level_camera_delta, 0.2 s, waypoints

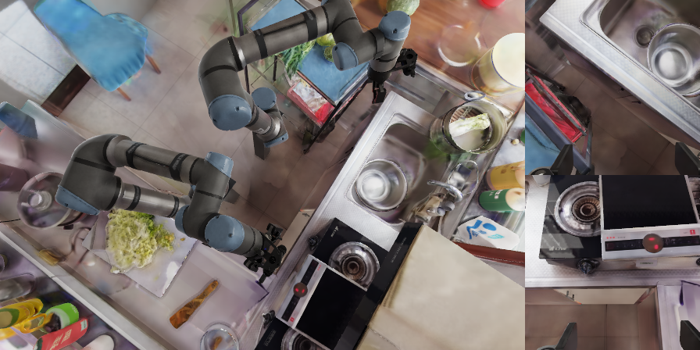R 32 813 -117, 39 89 -25, -55 1 -83, 88. L 419 860 456, 24 97 -10, 6 -12 -99, 87. Camera 1888, 0 99 16, 100 0 0

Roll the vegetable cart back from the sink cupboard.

L534559593500451520500
